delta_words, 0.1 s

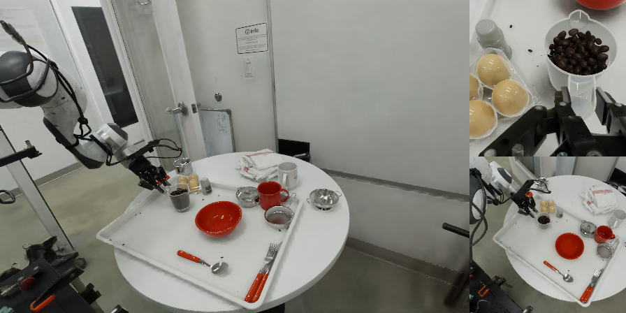R -349 485 785, 65 72 -26, -36 0 -93, 26. Camera 578, -6 43 90, 99 14 0

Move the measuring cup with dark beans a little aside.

R right 4 down 15 away 5 ccw 5 tipright 1 close 26
